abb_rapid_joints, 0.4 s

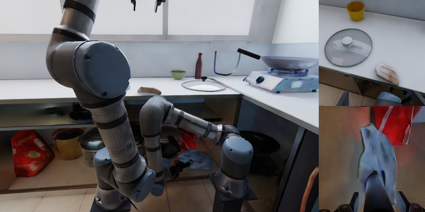R joints -17 -159 -116 -62 37 72, 404 -144 79, 60 -77 -23, 13 -18 97, 59. L joints -131 -76 -41 -128 122 -49, 208 110 1073, 62 17 -77, 26 -97 0, 88. Camera -554 122 935, 93 -9 -35, -10 -100 0
T_ROB_R: MoveAbsJ [-17.2,-159.4,-116.5,-61.8,37.0,72.2], vmax, fine, tool0;
T_ROB_R: g_MoveTo 58.5;
T_ROB_L: MoveAbsJ [-130.6,-76.5,-40.7,-127.8,122.2,-48.7], vmax, fine, tool0;
T_ROB_L: g_MoveTo 87.6;

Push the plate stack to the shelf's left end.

T_ROB_R: MoveAbsJ [-15.2,-158.4,-116.0,-64.2,38.9,73.4], vmax, fine, tool0;
T_ROB_R: g_MoveTo 60.2;
T_ROB_L: g_MoveTo 87.5;
